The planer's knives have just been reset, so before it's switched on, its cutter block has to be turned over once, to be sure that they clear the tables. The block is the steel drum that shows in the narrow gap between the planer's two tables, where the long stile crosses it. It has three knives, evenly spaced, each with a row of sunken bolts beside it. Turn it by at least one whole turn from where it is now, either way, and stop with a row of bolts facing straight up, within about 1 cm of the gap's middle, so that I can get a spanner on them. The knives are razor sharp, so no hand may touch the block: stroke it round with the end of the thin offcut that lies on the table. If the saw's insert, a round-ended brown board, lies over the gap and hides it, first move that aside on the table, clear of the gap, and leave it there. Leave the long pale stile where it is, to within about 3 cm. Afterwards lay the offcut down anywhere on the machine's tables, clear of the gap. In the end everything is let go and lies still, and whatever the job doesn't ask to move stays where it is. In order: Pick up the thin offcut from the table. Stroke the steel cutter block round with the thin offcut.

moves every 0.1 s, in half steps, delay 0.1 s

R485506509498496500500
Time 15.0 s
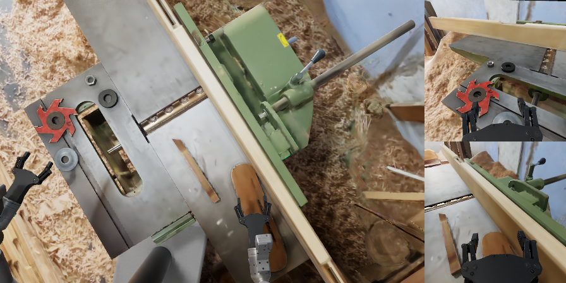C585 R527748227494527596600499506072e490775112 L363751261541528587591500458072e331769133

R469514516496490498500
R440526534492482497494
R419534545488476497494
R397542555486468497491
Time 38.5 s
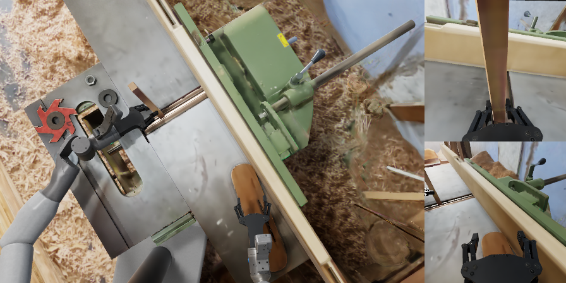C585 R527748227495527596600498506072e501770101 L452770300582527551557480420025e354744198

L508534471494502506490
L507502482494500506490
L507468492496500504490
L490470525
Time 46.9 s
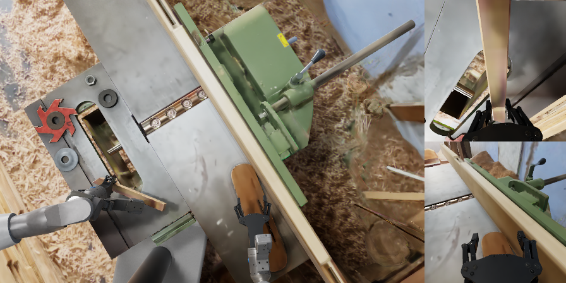C585 R527748227495528596600498506072e501770101 L413771233493599512464509407025e344691205

L449542457504520534490
L466546464501514522490
L481542477501508512490
L489536487500504506490e522494503
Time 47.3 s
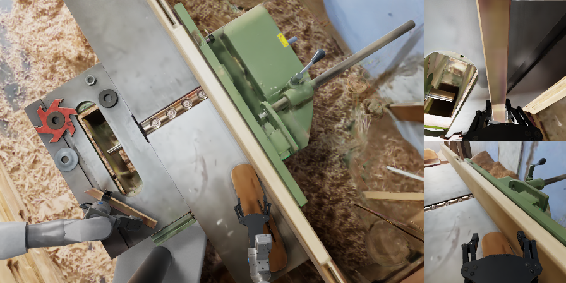C585 R527748227495528596600498506072e501770101 L404780224474595515452501412025e351684206

L496520494e516488499
L496504502
hold
hold
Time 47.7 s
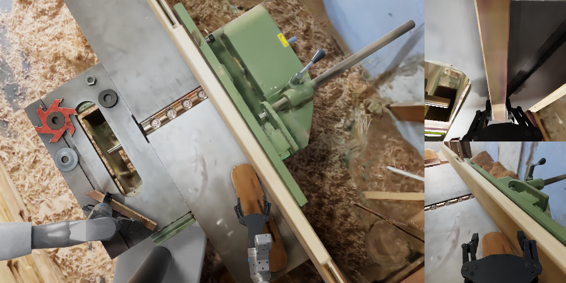C585 R527748227495528596600498506072e501770101 L404783223473595515451500413025e353684206

hold
L498500502500500500521
L498500502500500500521
L500500502500500500518
L500500502500500500505
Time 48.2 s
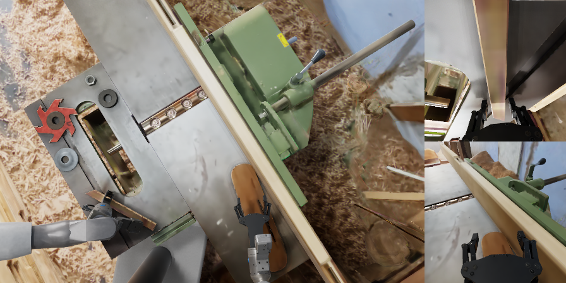C585 R527748227495528596600498506072e501770101 L403784223473595516451500413042e353684206

hold
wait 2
L500488500
L500474500
L502448498
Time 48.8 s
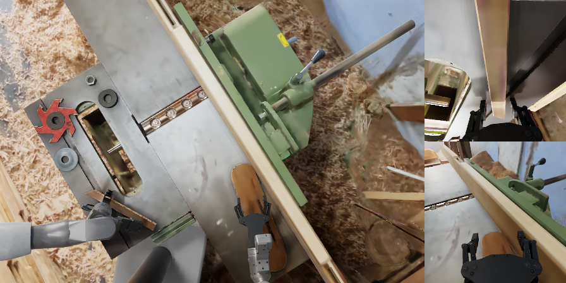C585 R527748227495528596600498506072e501770101 L403782223473595516451500413044e353682205

L504428496e504428470
L508416499502500498517e510416461
L506412506504500500517
L506428500502500502522
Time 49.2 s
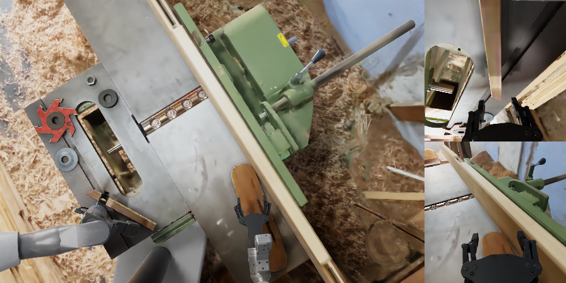C585 R527748227495528596600498506072e501770101 L404768222473595515451499413054e353671200

L508442499502500500514
L506468500500502500508e509466477
L504488502e509478485
L500498504
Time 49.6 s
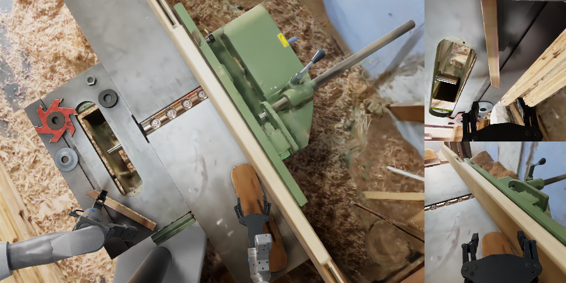C585 R527748227495528596600498506072e501770101 L405759222473595515450500413072e354663195

hold
hold
hold
hold
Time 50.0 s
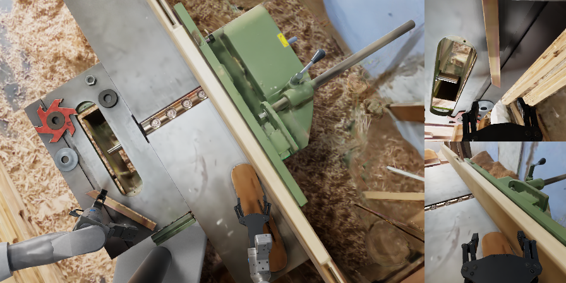C585 R527748227495528596600498506072e501770101 L405759222472595515450500413072e355662195

hold
hold
hold
hold
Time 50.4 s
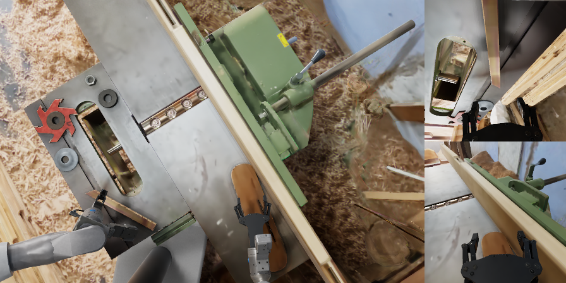C585 R527748227495528596600498506072e501770101 L405759222472595515451499413072e355662195

hold
hold
hold
hold
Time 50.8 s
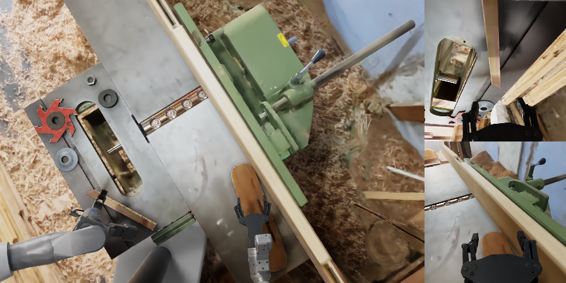C585 R527748227495528596600498506072e501770101 L405759222472595515451499413072e355662195

done
